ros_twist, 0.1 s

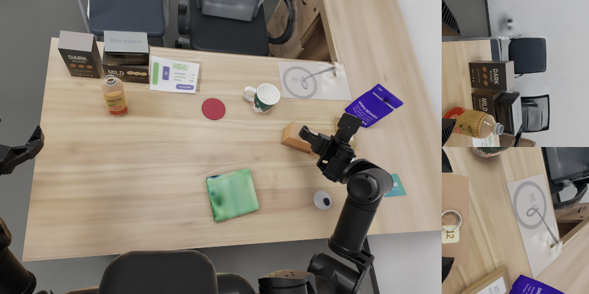R 474 -542 136, 68 -23 -70, -34 -94 -3, 94. L 472 322 220, 92 -28 -27, -29 -96 1, 94. Camera 151 -3 946, 31 -22 -92, -8 -97 21

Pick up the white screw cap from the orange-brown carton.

right_twist: {linear: {x: 0.001, y: -0.011, z: 0.004}, angular: {x: -0.04, y: 0.02, z: -0.03}}
right_gripper: {position: 0.094}
left_twist: {linear: {x: 0.000, y: 0.000, z: 0.000}, angular: {x: 0.00, y: 0.00, z: 0.00}}
left_gripper: {position: 0.094}
